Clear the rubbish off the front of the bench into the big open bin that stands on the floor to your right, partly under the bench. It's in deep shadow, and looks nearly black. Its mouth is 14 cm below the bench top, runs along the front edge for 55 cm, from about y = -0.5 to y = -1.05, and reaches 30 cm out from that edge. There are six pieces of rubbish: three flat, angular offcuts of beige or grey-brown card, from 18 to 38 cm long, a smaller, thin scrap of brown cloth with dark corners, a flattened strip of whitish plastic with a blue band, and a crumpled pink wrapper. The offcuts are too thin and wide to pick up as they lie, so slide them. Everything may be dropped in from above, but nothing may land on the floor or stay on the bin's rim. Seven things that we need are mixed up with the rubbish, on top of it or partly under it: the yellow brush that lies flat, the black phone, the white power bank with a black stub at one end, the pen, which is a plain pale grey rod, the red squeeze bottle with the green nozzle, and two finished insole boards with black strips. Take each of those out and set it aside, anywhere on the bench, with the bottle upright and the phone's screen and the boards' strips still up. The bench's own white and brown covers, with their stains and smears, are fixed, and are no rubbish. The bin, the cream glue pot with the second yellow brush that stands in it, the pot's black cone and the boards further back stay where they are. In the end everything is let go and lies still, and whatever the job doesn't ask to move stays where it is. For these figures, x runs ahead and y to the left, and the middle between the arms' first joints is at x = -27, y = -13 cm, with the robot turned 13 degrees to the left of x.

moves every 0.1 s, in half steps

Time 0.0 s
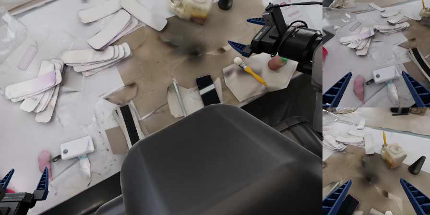C580 R564661345439557556567499574101e607639242 L393664231498558582600497505101e448639146

R517512486498506499500 L505516504493512506494
R536522472495512498500 L509534510484524512494
R564540450492524494500 L516556518474540519500e436462487
R580548437490530493500 L521568522468550523500e418448488
R592558425487534494500 L527582518460556526500
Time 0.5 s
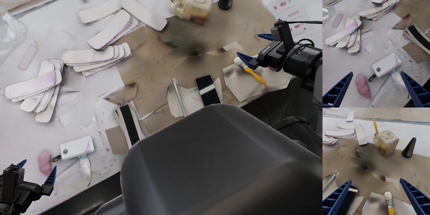C580 R577670335452562561579500562101e605639229 L396677234510574566596511473096e435633146

R599558426486534492500 L526584525459558528500
R604562433488538492500 L526582529461562529500e395458543
R608560443490540493500 L525582527461562529500e393450558
R616560462491544496500e478492455 L523586521458562530500
R621558479494548499500e488496477 L524582526461560529500
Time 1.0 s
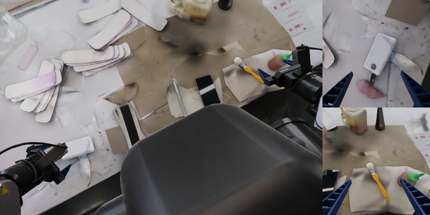C580 R602683322476570567594500534101e598638213 L401696239514594531567514427096e413625158

R614554496497546501500 L523574528464556526500e437498608
R607550506498544499500 L521568527465554524500e450502611
R579534513500534500500 L512552518473542521500
R553522513502522501500 L512538518483530514500
R527510508502512501500e508496506 L507520510490516507500
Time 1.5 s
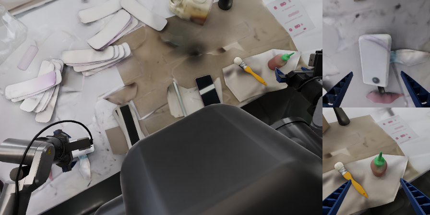C580 R625694323499571570600500501101e596641215 L404712244501600501530501405096e404628181

R508504501e512490499 L505506504e491490516
R501502498 Le489486504
hold
hold
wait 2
R503514512 L497506501488498497500
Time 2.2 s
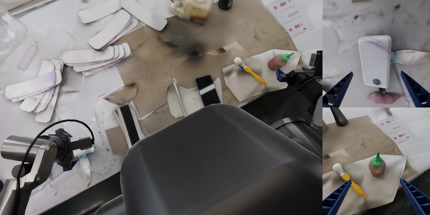C580 R627695323501571571600500499101e597640216 L405713244500600498528498404096e402627184

R506528527 L496512500475498493500
R503538538 L497520507477498492500
R502540545 L497528507483498495500e494494558
R499542546 L499534502490500498500e489486539
R497540547e507512547 L495530502
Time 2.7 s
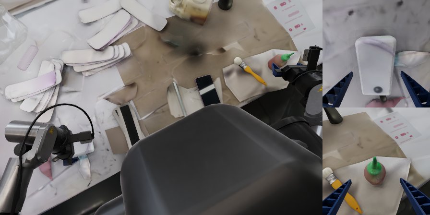C580 R628705333501571571600500499101e598643225 L404720245505598483529483406096e402628197

R496534540e505508542 L499518497500500500460
R496528533 L501506498500500500460
R498516519500498500460 L499502497500500500472e485474509
R498504510500498500460 L499502497500500500485e482468512
R501500503500500500460 L499476497500502500485
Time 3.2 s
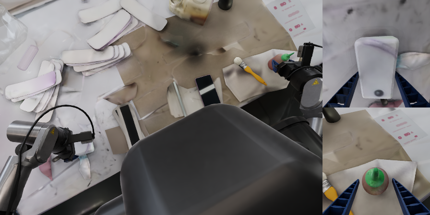C580 R628710338500571571600500499062e599645231 L404720245505598483528482406070e400624199

R499500502500500500474 L499448497500500500485
R499500502500500500487 L498436504
R499500502500500500490 L498438505e474440504
R499482502500500500490 L499462506e477446512
R500462500500500500490 L495486502
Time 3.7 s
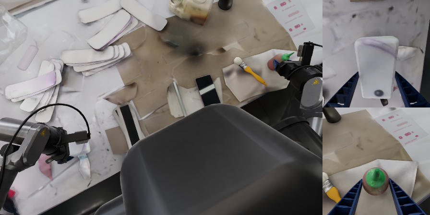C580 R627708338500571570600501499054e599644230 L404709245505599484528483406070e396615198

R504450502
R504454500
R504474502 Le492474512
R504490502 Le492474512
R503496499 L496496500
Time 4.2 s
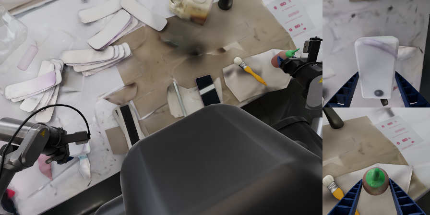C580 R627701338500571570600500499054e601643229 L404709245505598484528483406070e395613199

hold
hold
hold
hold
hold
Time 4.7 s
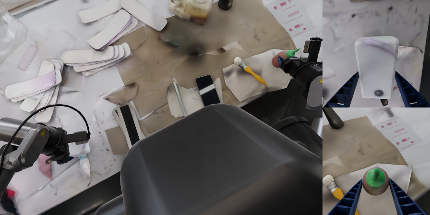C580 R628701338500571570600500499054e601643229 L404709245505599484529483406070e395612199

hold
hold
hold
R510500526500506500490 L484500517504504502490
R522500554500514500490 L468500532507506503490
R532496600502522501490 L444500556515506505490
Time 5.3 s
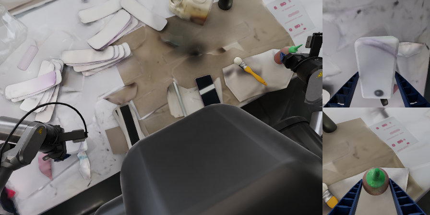C580 R631701342505571570600500494054e601643233 L401709247504599486527485405070e395612200

R541498625502528501490 L428500573520508504490
R538496640503528499490 L425516574519508506490
R537496639502528501490 L435536567517506505490e512520536
R519518594502518501490 L465550535508502501490
R503538552502508501490 L488552508
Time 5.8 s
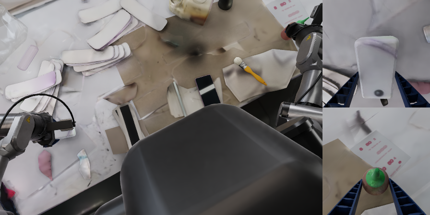C580 R642704372522570567595500469053e598642266 L386716263500600500521500402070e397616207

R497550512 L502546496
R498532505 L500536496
R498512504502498501540 L497520497499500502516
R498504504500498500540 L499508497499500502516
R501500503501500498537 L502506496500500500512
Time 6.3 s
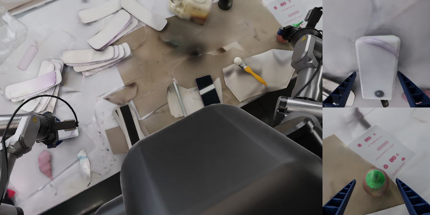C580 R642709373522571567595500469089e596642270 L385721264500600500521500402083e399619208

R499502502500500500517 L502506495
R496502500500500500506 L501506494
L501504494
L502502496
hold
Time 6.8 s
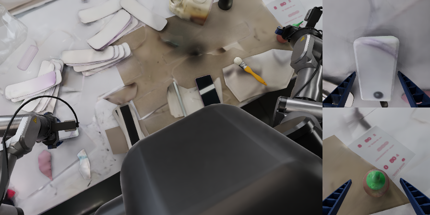C580 R642709373522570568595500469101e596642270 L386722263500600500520500402084e399620208

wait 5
R496482485 L500476500
R491466470 L502454501
R486448448496496498500 L535442505500522500511
R477440433494492499500 L573440508502542501511
R460458423483476499500 L607468506502556501506
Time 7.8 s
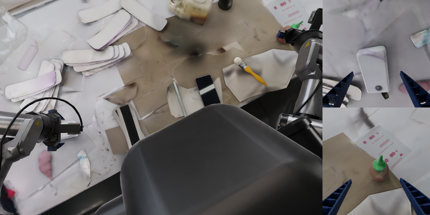C580 R635700362518574565597500474101e599644257 L396711263499600500501500400094e396614205

R443482418470460500500 L619494503500564500500
R435504421460448497500 L631506501499568497500
R431516428456442496500 L629504505500566500500
R432526437455440493460 L630504503500566500500
R436528447457438489460 L630504503501568498500
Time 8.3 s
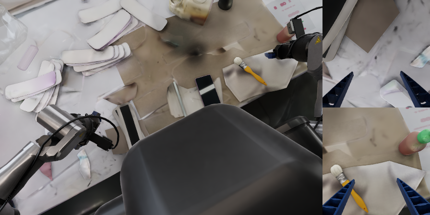C580 R617703343494593535597497525078e608636255 L429712263500600500444500417094e399618211

R436534456458440486461 L629504505500568500500
R437538465460440482481e516454568 L629504505500566500500
R434542471466446483493e507460567 L623502504501562498500
R444546468469450482500 L613502502500560500500
R450540474480468491500 L586502503500546500500e537496569
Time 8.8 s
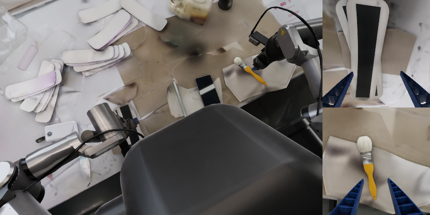C580 R601714333499600502574500567049e609630269 L459714263500600499409500459094e409625225

R460530487493486497500 L561500505500530500500e528482561
R479516493e505490509 L524498506501516503500
R489504500e509482509 L507500503
R505496502
hold
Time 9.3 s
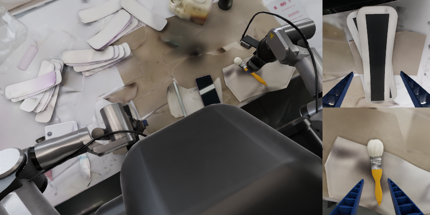C580 R597717331500600500571500570049e609629271 L465714263500600499405500468094e412623232

hold
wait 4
R503516503500496500500 L497512507
R504530506500490500500 L494524513500502500500
R499536502500492500500 L495534506
R497534501e494498513 L499538497e508502508
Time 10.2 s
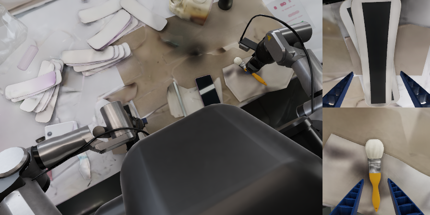C580 R598722332500600500568500573049e607630272 L464719265500600500405500469094e413625232

R498522499e499492513 L501536494e507500510
R504508500 L496530498
R499504502 L498518499500500500463
R499504502 L500508496500500500463
R497504501 L502502496500500500475
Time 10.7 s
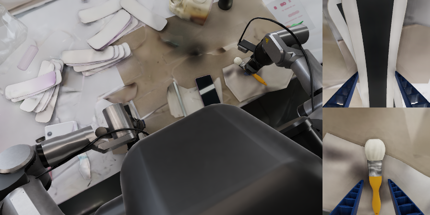C580 R598725332500600500568500573049e607629273 L464724265500600500405500470072e414625234

R497506501e500492509 L502500496500498500485
R497504501e502488510 L502474496500498500485e493476510
L502448496498500499485e485460513
L498436505
L498438505
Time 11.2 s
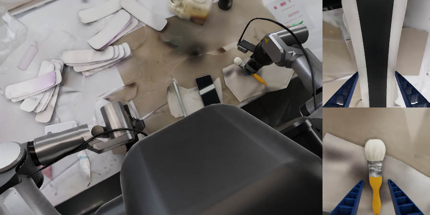C580 R598725332500600500568500573049e608628274 L464714264500600499405500469072e412619235

L500464504
L500488504
hold
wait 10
R499498502 L477500512
R499494502 L454500524
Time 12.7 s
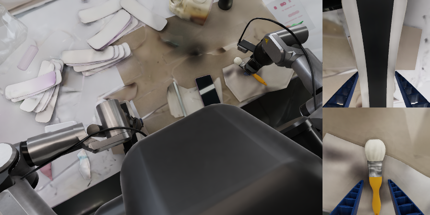C580 R598725332500600500568500573049e608628274 L461711266500600499405500470072e410616235

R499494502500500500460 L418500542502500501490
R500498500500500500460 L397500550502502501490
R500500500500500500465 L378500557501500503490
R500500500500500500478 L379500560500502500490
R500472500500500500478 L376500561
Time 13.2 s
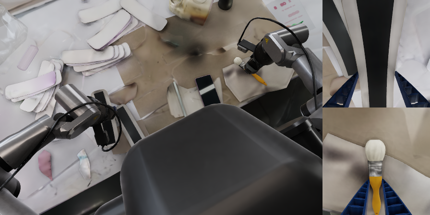C580 R598724332500600499568500573024e608627274 L434711279500600500403500474072e404610230

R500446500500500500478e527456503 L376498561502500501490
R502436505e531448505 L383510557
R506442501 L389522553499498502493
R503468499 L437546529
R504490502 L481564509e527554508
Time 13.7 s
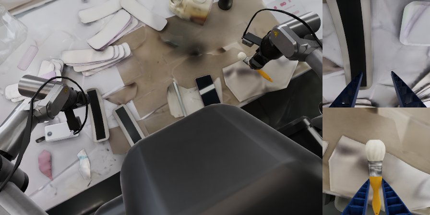C580 R598712332500600500568500573024e613618274 L410717292499600500403499475057e407612233

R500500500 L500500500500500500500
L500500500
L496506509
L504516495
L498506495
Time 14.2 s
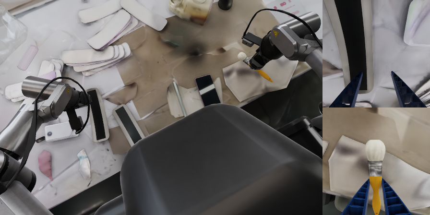C580 R598712332500600500568500573024e613618274 L410718292499600501403499474057e408616233

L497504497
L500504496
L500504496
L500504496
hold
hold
